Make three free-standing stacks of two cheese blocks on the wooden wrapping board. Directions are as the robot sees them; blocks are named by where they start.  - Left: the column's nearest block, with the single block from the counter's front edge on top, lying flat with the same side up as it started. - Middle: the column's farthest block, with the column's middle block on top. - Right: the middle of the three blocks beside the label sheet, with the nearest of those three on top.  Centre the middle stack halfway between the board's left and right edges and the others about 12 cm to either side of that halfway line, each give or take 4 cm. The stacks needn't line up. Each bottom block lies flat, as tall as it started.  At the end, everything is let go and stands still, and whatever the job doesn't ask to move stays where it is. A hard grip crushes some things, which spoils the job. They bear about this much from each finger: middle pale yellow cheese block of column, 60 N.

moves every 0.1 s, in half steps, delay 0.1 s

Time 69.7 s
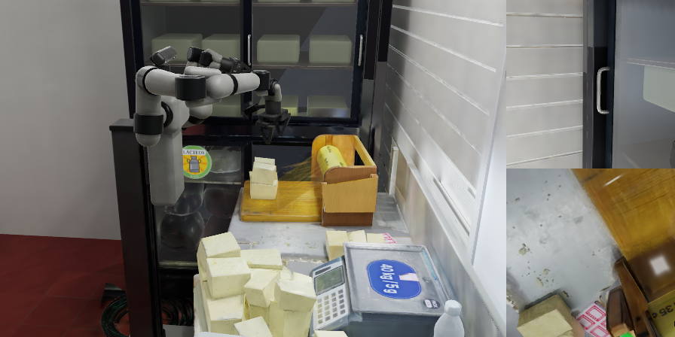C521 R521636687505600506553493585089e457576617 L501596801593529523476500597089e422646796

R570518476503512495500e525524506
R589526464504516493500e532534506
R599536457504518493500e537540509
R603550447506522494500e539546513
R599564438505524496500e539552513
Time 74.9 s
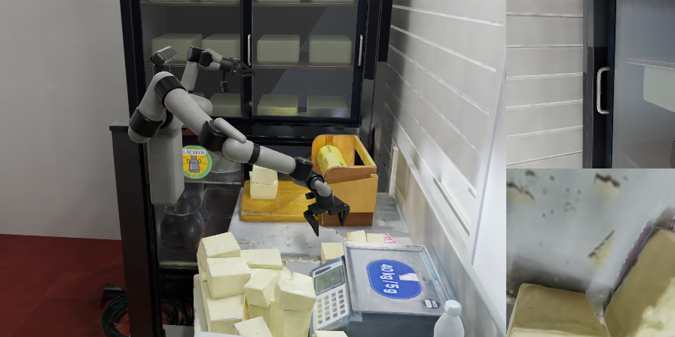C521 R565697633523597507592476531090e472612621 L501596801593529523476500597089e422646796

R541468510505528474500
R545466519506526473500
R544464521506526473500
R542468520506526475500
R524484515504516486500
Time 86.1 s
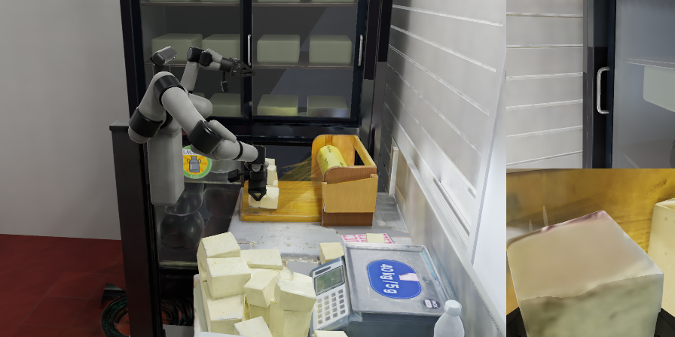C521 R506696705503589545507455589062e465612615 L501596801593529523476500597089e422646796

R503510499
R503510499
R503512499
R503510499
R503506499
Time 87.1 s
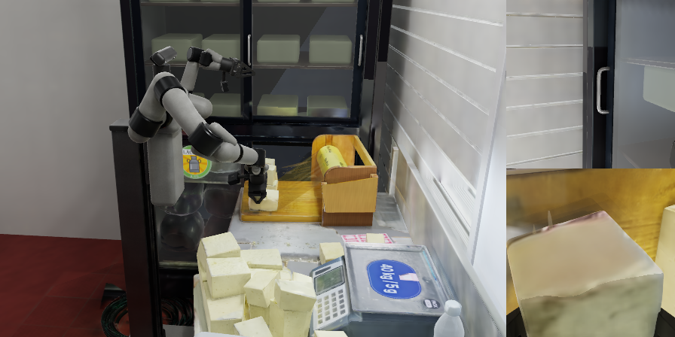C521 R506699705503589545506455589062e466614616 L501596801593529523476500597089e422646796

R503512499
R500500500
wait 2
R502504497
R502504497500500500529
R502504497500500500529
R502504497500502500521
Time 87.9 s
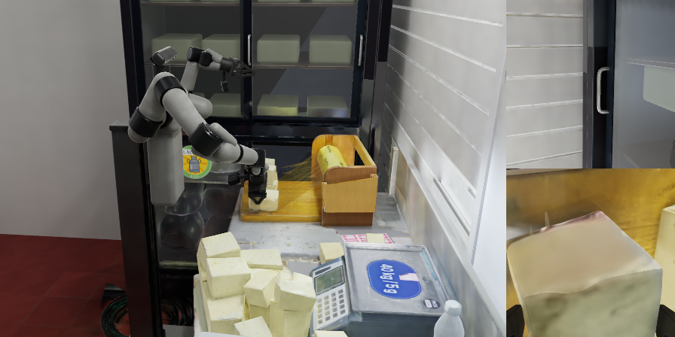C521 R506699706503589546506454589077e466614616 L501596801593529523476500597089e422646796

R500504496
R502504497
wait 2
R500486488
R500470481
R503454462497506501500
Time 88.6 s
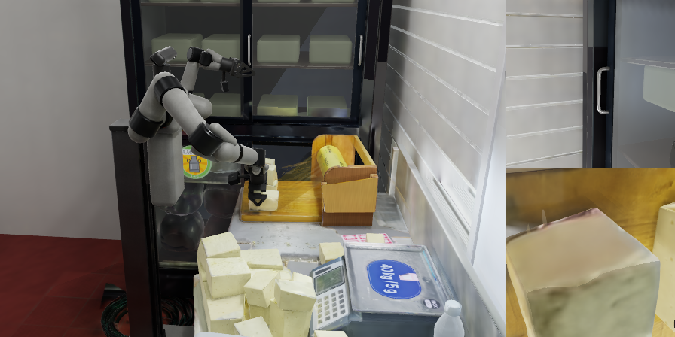C521 R507698705504589546506454588089e465613615 L501596801593529523476500597089e422646796

R505448448496512502500
R510454440493516500500
R514462440493518500500
R508480465494510501500
R504494486
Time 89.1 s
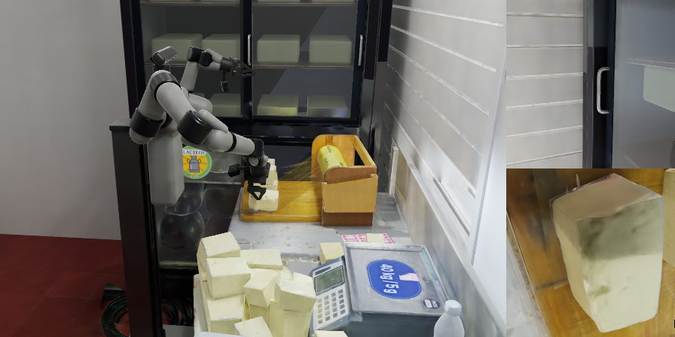C521 R508687693508590543517456588089e459603610 L501596801593529523476500597089e422646796

R499500497
hold
hold
R510500495498504499500e500500500
R541506476495514497500e503502502
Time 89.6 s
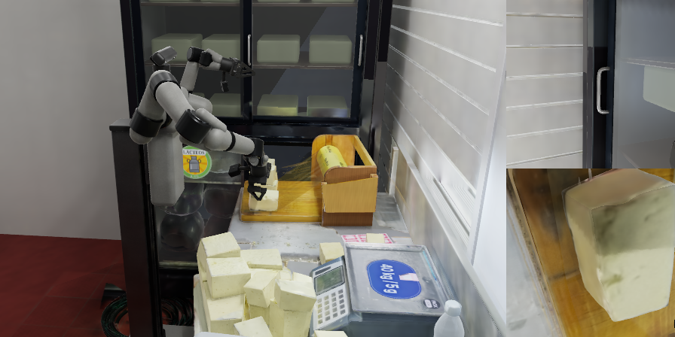C521 R508687692508590542518457589089e458602609 L501596801593529523476500597089e422646796

R583514451490530496500e510506506
R620520420484544495500e515512510
R638520396483554494500e519514512
R640522378483562496500e522518514
R632522357483570501500e524520515
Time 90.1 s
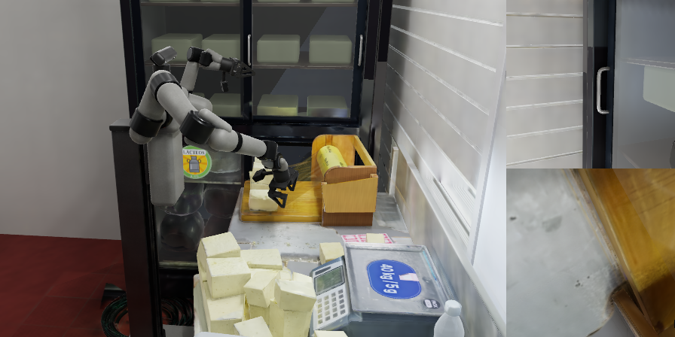C521 R536690673525593525546465582089e461603611 L501596801593529523476500597089e422646796

R616516344485574502500e523520517
R591516340488574504500e523520517
R562518343492574509500e521520516
R538520356495570511500e520520517
R515522377498562511500e518518516
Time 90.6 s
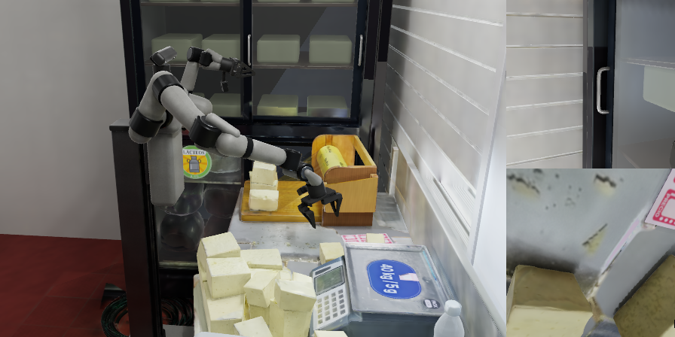C521 R562692632529596495589475538089e467608615 L501596801593529523476500597089e422646796

R498524404500552512500e513516513
R489520431501538510500e511514509
R492514464501522506500e506508506
R495510490501508503500e502504504
R497506501
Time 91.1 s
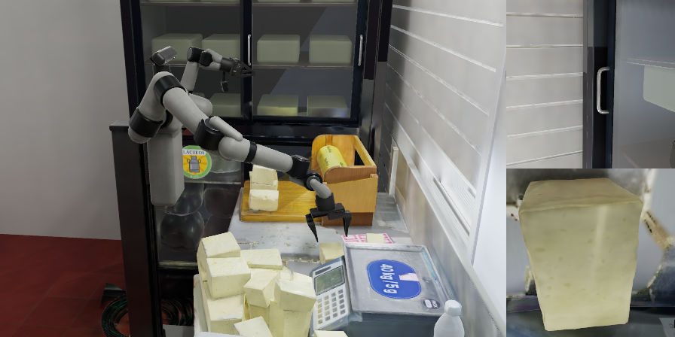C521 R562695612519597486598481505089e469610617 L501596801593529523476500597089e422646796

R497506501
R497506498
R495506497
R497504498
hold
hold
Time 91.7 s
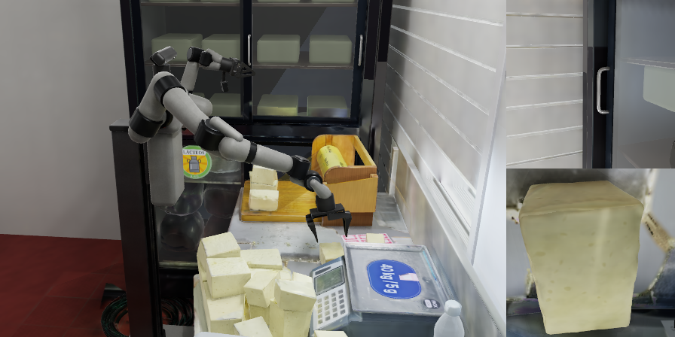C521 R562695612519597486598482504089e470611618 L501596801593529523476500597089e422646796

hold
R498522499504496500500
R499542497509492501500
R501554498507494500500
R505552503
R511542512
R512536510
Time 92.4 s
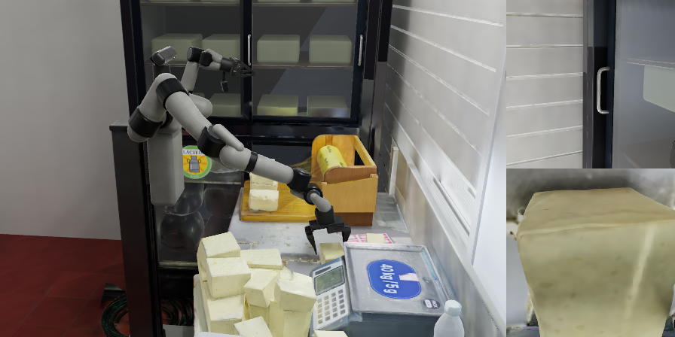C521 R562706610517598490598483504089e472617620 L501596801593529523476500597089e422646796

R512528508
R507526507
R508514510501496498460
R506504509501496498460
R504498505500498500475
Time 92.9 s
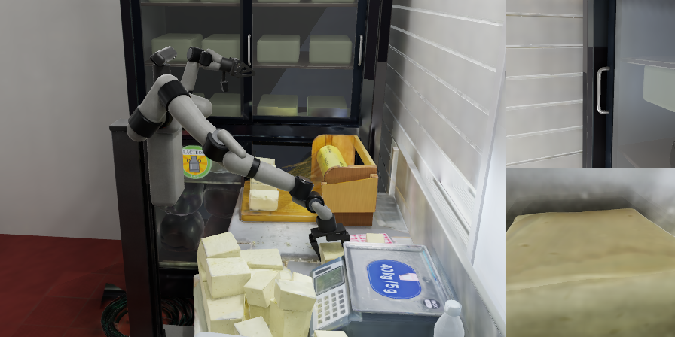C521 R564712611518598491598482505070e475621625 L501596801593529523476500597089e422646796

R502498504500498500484
R502498504500498500484
R502498504500498500484
R501484503
R501468503
R495442508501496498490
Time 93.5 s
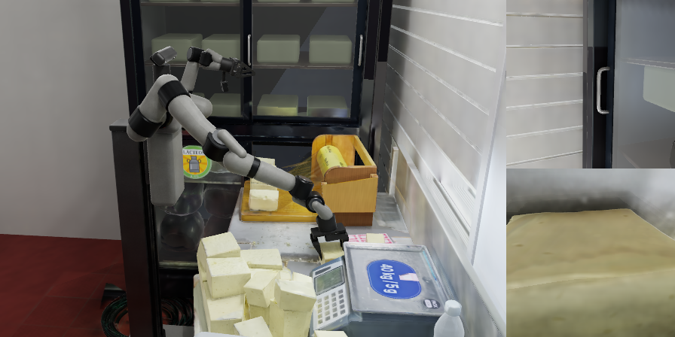C521 R563712612517598491598483506066e474620624 L501596801593529523476500597089e422646796

R497414505499494494490
R480400513498486492490
R459402526501478491490
R455422530502476494490
R461438520500480493490
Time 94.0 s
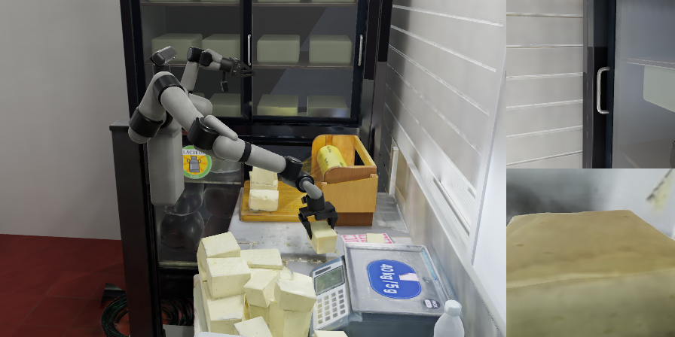C521 R553697622518598496596484521066e465608613 L501596801593529523476500597089e422646796

R488456507501490491490
R507470497500498493490
R513482494499502494490
R513484499
R512484496
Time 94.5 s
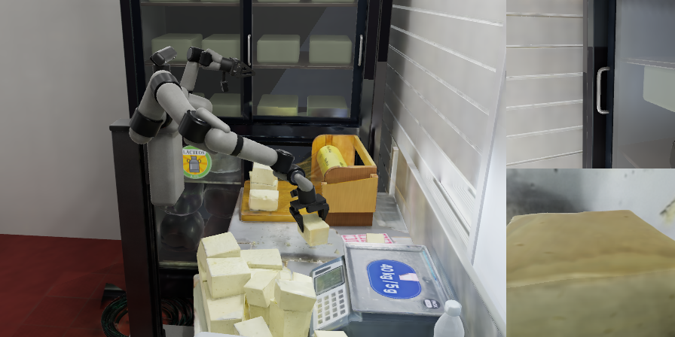C521 R548692623519598497595483528066e459602609 L501596801593529523476500597089e422646796

R512484496
R511486498
R507490500
R506494499
R503496499
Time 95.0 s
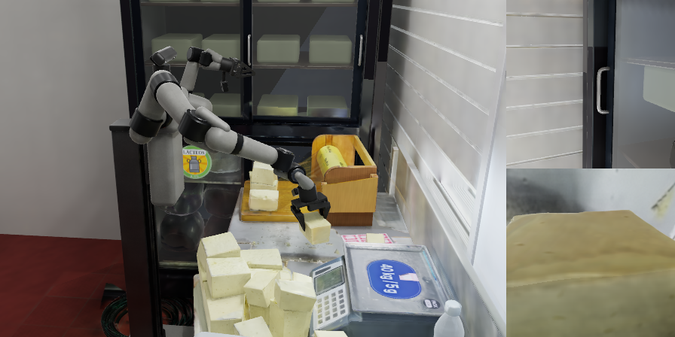C521 R550690623520598497594481527066e459601609 L501596801593529523476500597089e422646796

hold
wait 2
R500502526501490498490e502500501
R494504596502464497490e507502507
R470504688503432495490e513504513
R437504769508404495490e522506521
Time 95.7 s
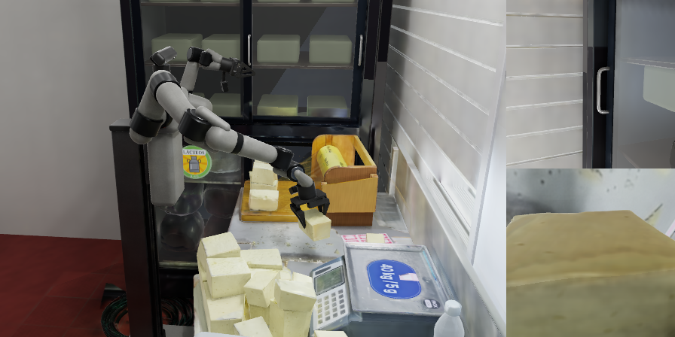C521 R550690627523597498592479534066e459601609 L501596801593529523476500597089e422646796

R395494798513390494490e526508526
R358484775514392493490e524504525
R340480725513404494490e521504523
R353480663510422495490e516504520
R403484592507452497490e510502511
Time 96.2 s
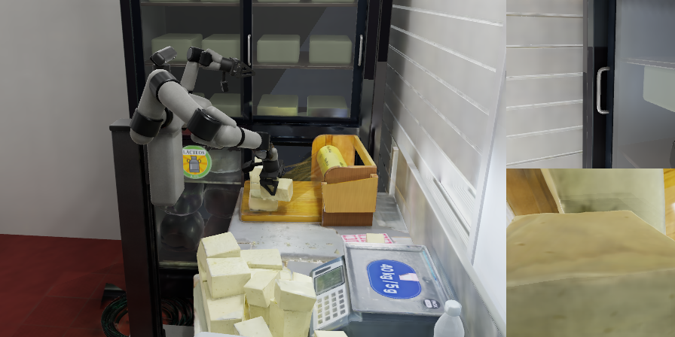C521 R518686699516594530524466591066e465602615 L501596801593529523476500597089e422646796

R460494534503480499490e504500505
R491502504
R494506498
R491508499
R491506499
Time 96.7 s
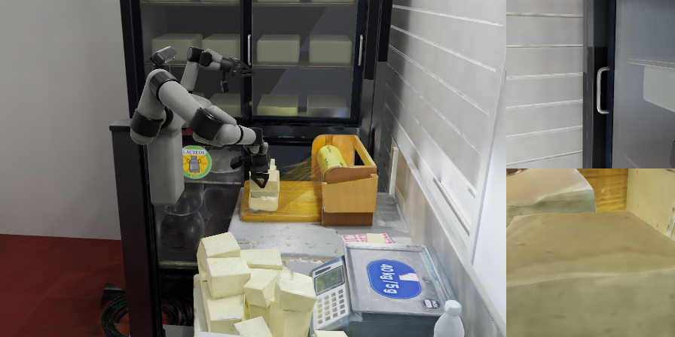C521 R511684707513593535510464593066e466602617 L501596801593529523476500597089e422646796

R491506499
R493504500
R494504501
R496504500
hold
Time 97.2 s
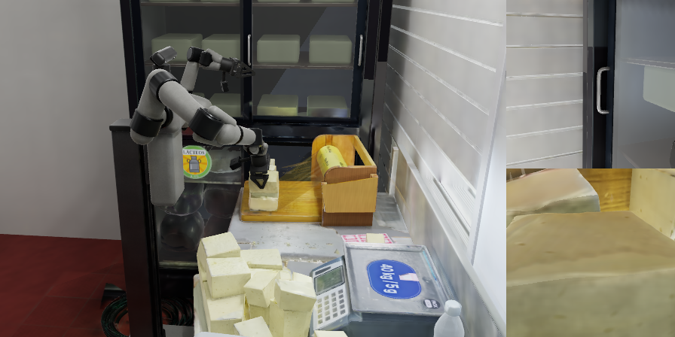C521 R510685707513593534510464593065e466602617 L501596801593529523476500597089e422646796

hold
hold
R499504502
R499508502
R500512500
R501512498
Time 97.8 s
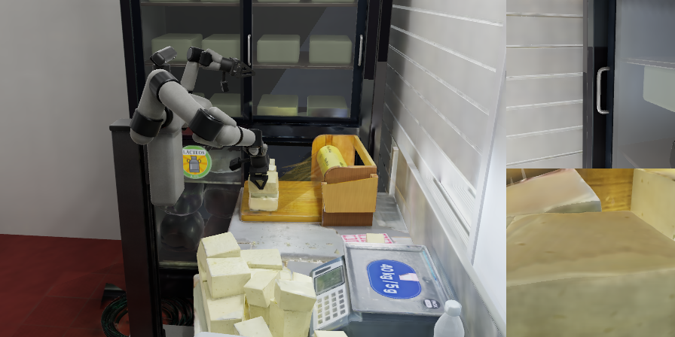C521 R510686707512593535509464593065e466603617 L501596801593529523476500597089e422646796

R501510498
R503510499
R503510499
R502510501
R502508501
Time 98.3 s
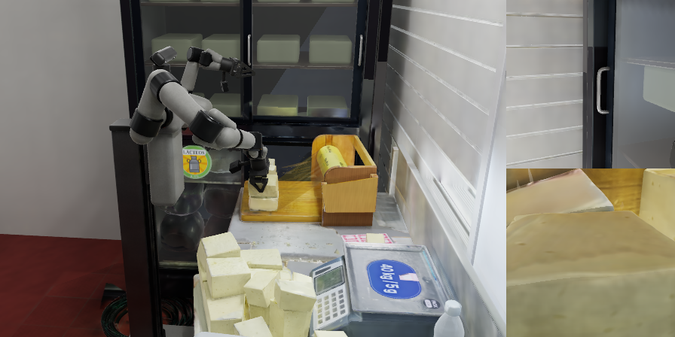C521 R510688706512593534510464593065e466604617 L501596801593529523476500597089e422646796

R502508504
R502508504
R500500500
R500500500
hold
R501504498
R501504498
R501504498500500500525
R501502498500500500525
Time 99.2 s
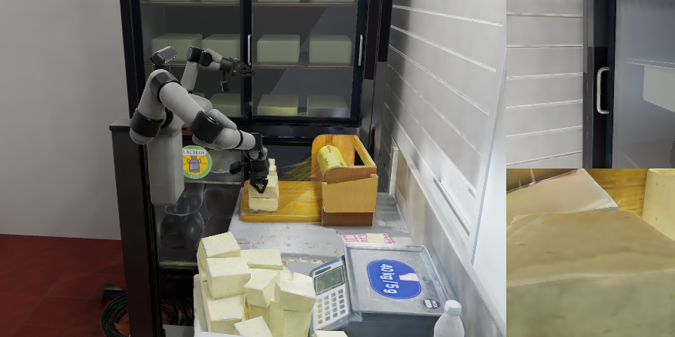C521 R510689706512593535510464593068e466605617 L501596801593529523476500597089e422646796

R500502500499500502518
hold
hold
hold
hold
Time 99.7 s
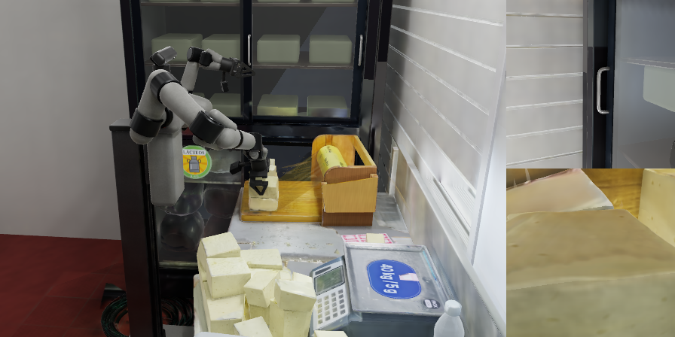C521 R510689706513593535509464593089e466604617 L501596801593529523476500597089e422646796

R496482491
R495460485
R493430474
R495416463
R492416452
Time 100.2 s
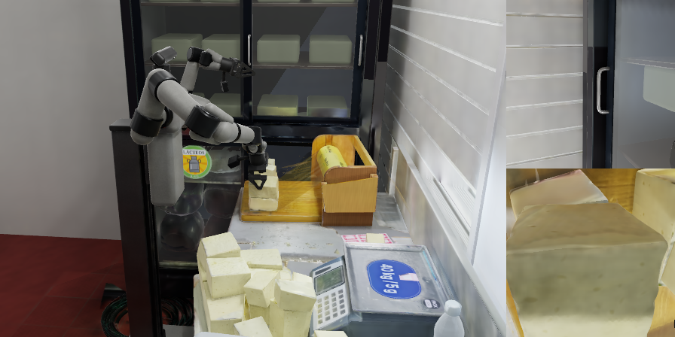C521 R508680703511593535509464593089e463599614 L501596801593529523476500597089e422646796

R491422447
R491440454
R497452465
R497474482
R499490494
